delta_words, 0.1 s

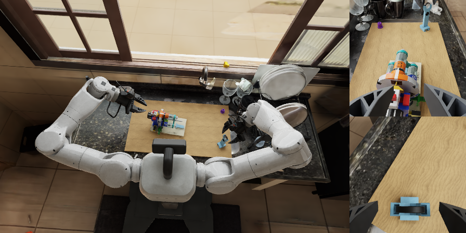R 318 1064 433, -45 86 -22, -40 2 91, 66. L -156 939 554, 79 61 -5, -6 0 -100, 43. Camera 1209, 1 88 47, 100 -1 0

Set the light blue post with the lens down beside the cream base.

R left 4 down 5 near 1 tipaway 0 close 2 L right 0 tipaway 0 open 1
